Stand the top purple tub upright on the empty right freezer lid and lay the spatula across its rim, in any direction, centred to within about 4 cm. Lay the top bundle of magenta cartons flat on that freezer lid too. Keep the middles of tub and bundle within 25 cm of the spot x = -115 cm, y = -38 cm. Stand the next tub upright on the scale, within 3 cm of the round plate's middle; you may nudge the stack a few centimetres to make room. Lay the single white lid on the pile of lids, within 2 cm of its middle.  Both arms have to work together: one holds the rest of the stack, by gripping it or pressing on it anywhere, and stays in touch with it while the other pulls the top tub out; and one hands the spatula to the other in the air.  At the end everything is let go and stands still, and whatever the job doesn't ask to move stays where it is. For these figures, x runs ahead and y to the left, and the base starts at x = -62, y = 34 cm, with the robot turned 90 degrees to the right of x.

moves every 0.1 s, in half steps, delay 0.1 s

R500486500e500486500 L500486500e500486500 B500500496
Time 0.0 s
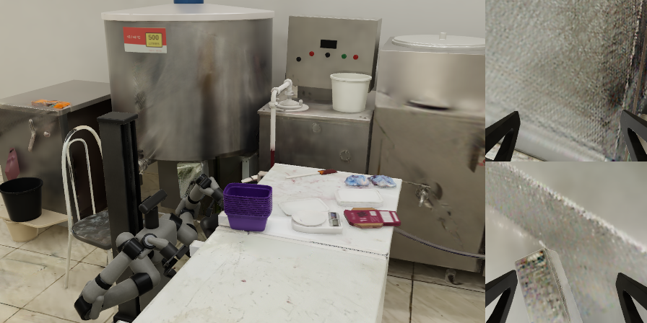C520 R449748632572564475558463572089e353776622 L491743748573561470499544590089e423777815

R500472500e498474501 L497474499e500472500
R501468502e501466502 L499468496e499464498
R503476501e501468504 L500474494e499466496
R502476499e498466507 L501474496e496464495
R500482500e491474512 L497484497e487476494
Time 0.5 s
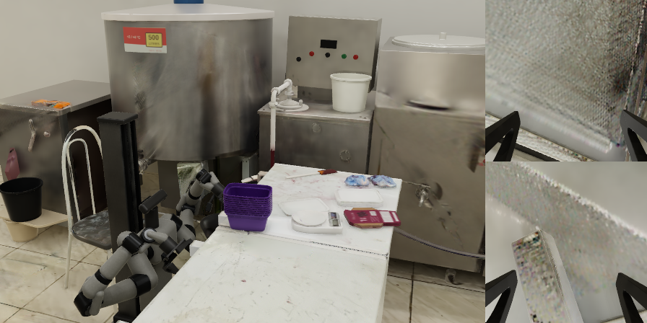C520 R449742631572564474558464572089e354770621 L491736748574561470499545589089e425771815

R498488501e488480515 L495488498e485482495
R499482503e490476514 L497484497e485476495
R499486503e490478514 L497486497e485480495
R499488503e491484512 L497490499e487486494
R498484501e491480512 L497482499e487480494
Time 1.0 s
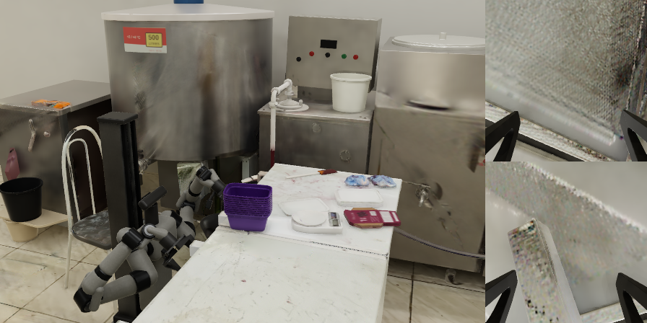C520 R449738632572564474558463573089e354766621 L491733748573561470499544590089e425767815

R498488501e491482512 L497486499e489484493
R498476501e493474511 L496476499e490474495
R500470500e496468508 L497470499e492470495
R500478500e493474511 L497478499e489476493
R498486501e491480512 L497484497e489482493
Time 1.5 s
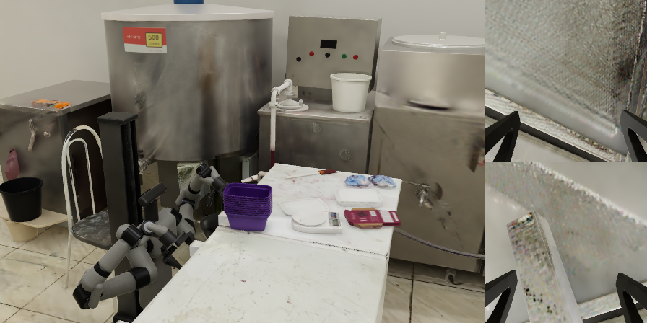C520 R449734631572565474559463572089e354762621 L491729748573562470499545589089e424763815

R498480501e493478511 L495480498e489478493
R498484501e493480511 L495484498e489482493
R499474503e495470510 L497474497e492472495
R498470501e495466510 L497468499e492468495
R499474498e496474508 L497474499e493474494
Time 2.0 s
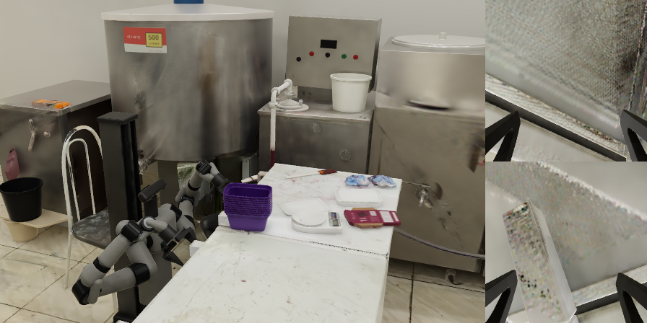C520 R449730632572564475558463572089e354758621 L491726748573562470499545590089e424759815

R499474498e495472510 L497474497e492474495
R498484501e493478511 L495484498e489480493
R498474501e493470511 L495474498e490470495
R499482503e495478510 L497482499e492480495
R498474501e496472508 L497474499e493474494
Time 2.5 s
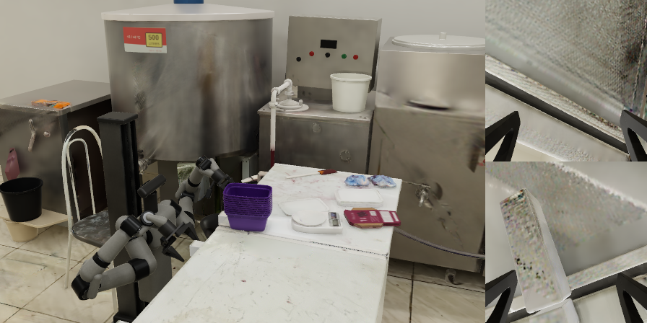C520 R449724632572564475558463572089e354753621 L491720748573561470499545589089e424753815

R498470501e496468508 L497470499e493470494
R500478500e495474510 L497476499e492476495
R500486500e493482511 L495486498e490484495
R498480501e493478511 L495480498e490480495
R499484503e493482511 L495484498e490482495
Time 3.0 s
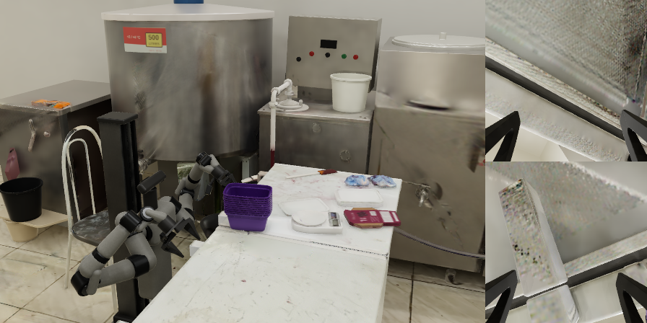C520 R449720631572564474559463572089e354748621 L491715748573561470499545589089e424749815

R498472501e495472510 L497474497e492474495
R498470501e496468508 L497468499e493470494
R498478501e493474511 L497476499e489476493
R499486503e491480512 L495486498e487482494
R501482502e493476511 L495482498e489478493
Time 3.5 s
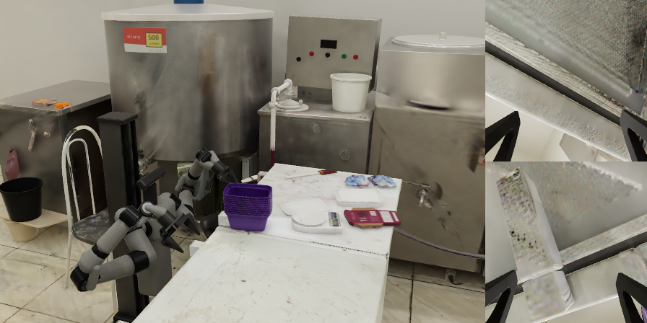C520 R449715631572564474559463572089e354743621 L491711748573562470499545589089e425744815

R501484502e493480511 L495484498e489482493
R499474503e493470511 L495474498e492472495
R498470501e495468510 L497468497e492468495
R497476499e497474510 L497472497e493474494
R498476501e495472510 L497472497e493472494
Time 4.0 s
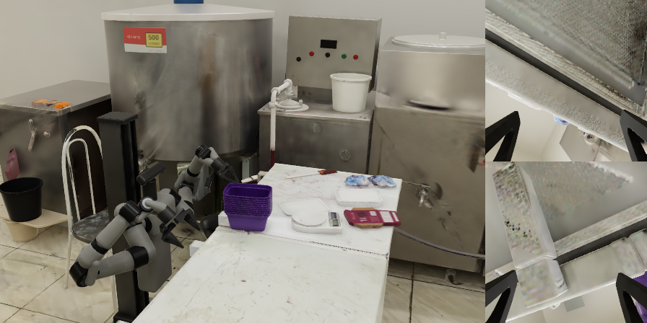C520 R449711632572564475558463572089e354739621 L491706748573561470499545589089e424740815

R500482500e493478511 L495484498e489480493
R498472501e493470511 L495474498e489472493
R498482501e495480510 L495482498e492480495
R498476501e491472512 L495474498e487472494
R499480503e493476511 L495478498e490476495
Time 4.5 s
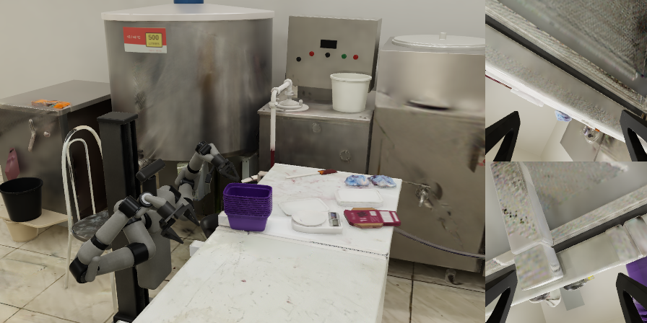C520 R449707631572564475558463572089e354735621 L491702748573562470499545589089e425736815

R498478501e493472511 L497474499e489474493
R500484500e491478512 L497482497e487478494
R498486501e491482512 L495486498e489484493
R498482501e493478511 L495482498e489480493
R498486501e493482511 L495486498e490482495
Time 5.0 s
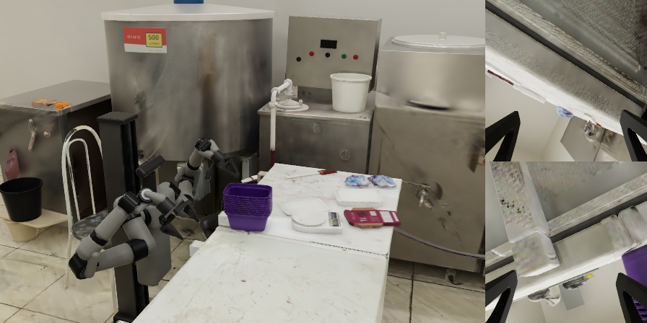C520 R449702631572564475558463572089e354730621 L491698748573561470499545589089e425731815

R498476501e495472510 L495474498e492474495
R500470500e495468510 L497468497e493468494
R499474498e498474507 L497472497e495474493
R500474500e496472508 L497474497e493472494
R499484503e493480511 L497486497e489482493
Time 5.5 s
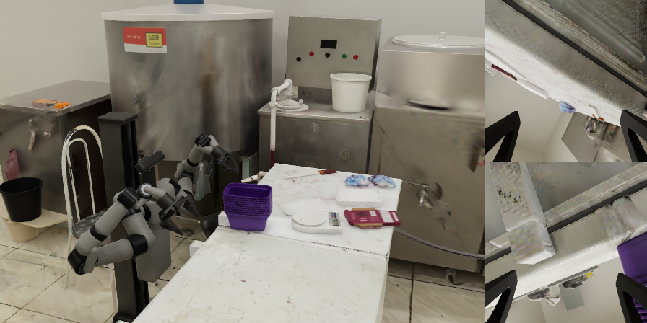C520 R449698631572565475558463572089e354726621 L491692748573561470499545589089e425726815

R498472501e493472511 L495476498e492472495
R498476501e495474510 L495478498e492476495
R498484501e491480512 L497486499e489482493
R499488503e493486511 L497490497e490486495
Re493496511 L497496499e492496495
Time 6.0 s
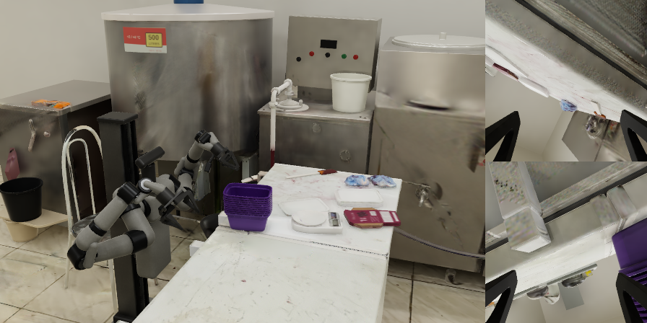C520 R449693632572564475558463572089e354721621 L491689748573561470499545590089e424722815

Re493498511 Le492500495
Re493500511 L496500500e492500495
L496500500
hold
hold
hold
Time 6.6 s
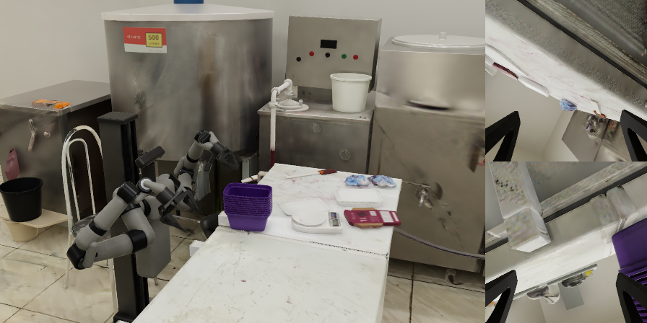C520 R449693632572565475558463572089e354720621 L491688748573561470499545590089e424721815

hold
R500486500e498486501 L499486498e500484500
R500472500e498472501 L499470498e500470500
R499462498e497460503 L499460498e498458501
R500452500e497452503 L500454500e496452500
R500452500e498450501 L500452500e498452501
R500456500e495454504 L500456500e496454500
R500454500e495450504 L499454498e494450500
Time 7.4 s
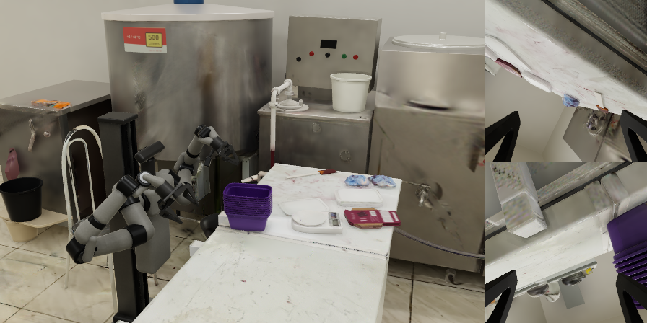C520 R449686631572564475559463572089e354714621 L491681748573561470499545590089e425715815

R500454500e497450503 L500452500e497450499
R500458500e495452504 L500456500e494452500
R500454500e493448505 L499452498e494448500
R500454500e497450503 L500452500e496450500
R499454498e498452501 L500454500e498452501
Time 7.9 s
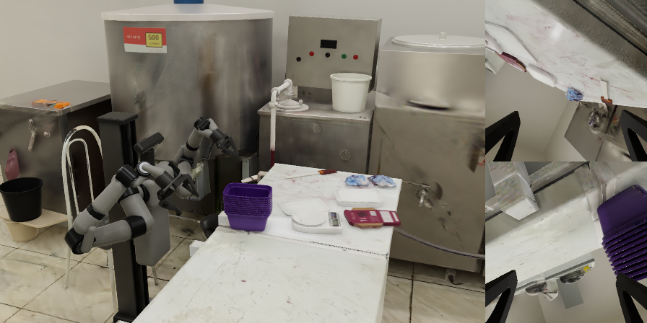C520 R449677632572565475558463572089e354705621 L491672748573561470499544590089e424706815

R499456498e496454501 L501456502e496456500
R500454500e497450503 L500454500e496450500
R500452500e498450501 L500454500e498452501
R499456498e497454503 L500456500e496454500
R500454500e495450504 L500452500e494450500
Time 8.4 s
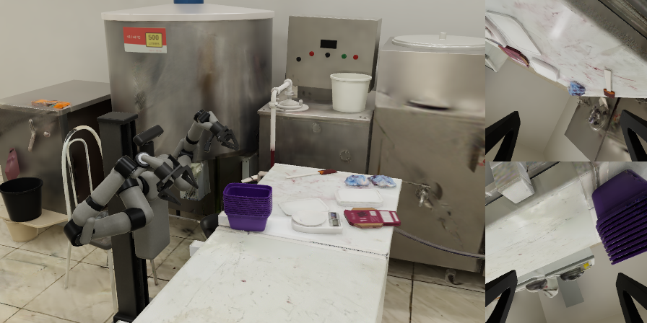C520 R449668631572564475559463572089e354697621 L491664748573561470499544590089e425698815

R500452500e496450501 L500452500e496450500
R500456500e495452504 L500456500e494452500
R500454500e493448505 L500454500e492450501
R502454499e497450503 L500452500e494450500
R500456500e498452501 L500454500e498452501
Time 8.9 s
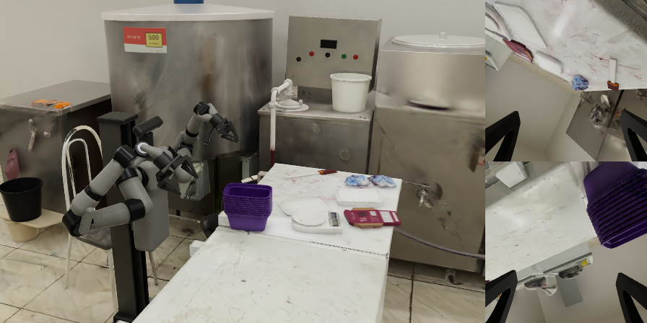C520 R449659632572564475558463572089e354688621 L491655748573561470500544590089e424688815

R500458500e497454503 L501456502e496454500
R499452498e497450503 L500454500e496450500
R500454500e498450501 L500452500e498452501
R499456498e495454504 L500456500e496454500
R500454500e495450504 L500454500e494450500
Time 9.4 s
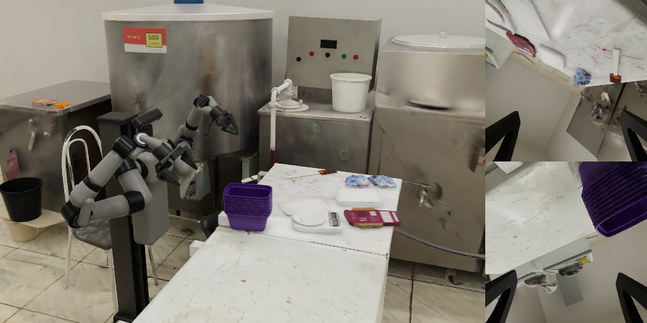C520 R449651631572564475559463572089e354679621 L491646748573561470499544590089e425680815

R500454500e496450501 L500452500e496450500
R500458500e495452504 L500454500e494452500
R500454500e495448504 L500452500e494448500
R502454499e497448503 L500454500e496450500
R501456497e498452501 L500454500e498454501
